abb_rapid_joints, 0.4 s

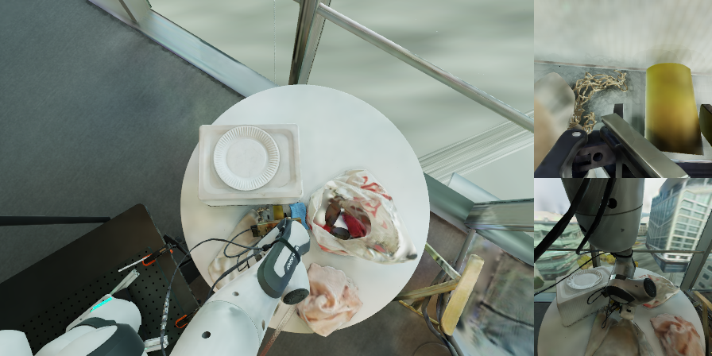R joints -15 51 11 -109 66 151 42, 590 41 29, 20 55 -81, 93 -38 -2, 59. Camera 556 61 912, 8 15 -99, 87 -49 0
MoveAbsJ [-14.7,50.5,11.0,-109.4,66.4,151.4,42.3], vmax, fine, tool0;
g_MoveTo 59.3;

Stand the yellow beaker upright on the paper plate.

MoveAbsJ [-14.4,52.6,11.1,-107.4,66.7,152.6,41.4], vmax, fine, tool0;
g_MoveTo 59.1;
